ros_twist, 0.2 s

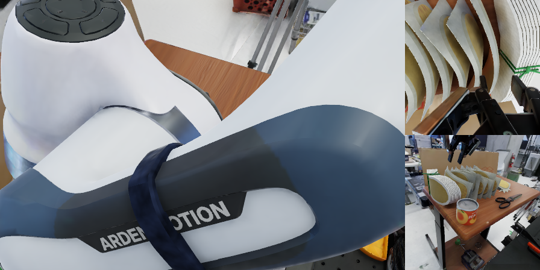R 628 218 149, 27 15 -95, 7 98 17, 37. Camera 363 353 670, 23 -54 -81, -92 -40 0

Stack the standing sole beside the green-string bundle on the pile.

twist: {linear: {x: 0.001, y: 0.022, z: -0.020}, angular: {x: -0.03, y: -0.02, z: 0.02}}
gripper: {position: 0.038}
